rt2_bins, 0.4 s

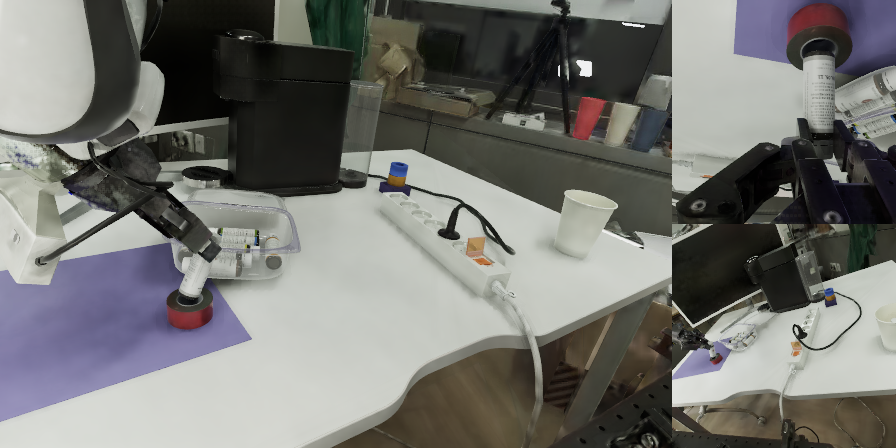R 484 175 95, 18 -63 -76, 96 29 -1, 22. Camera 54 282 335, 76 -50 -42, -50 -86 12

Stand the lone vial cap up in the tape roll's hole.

0 129 125 126 121 126 128 254
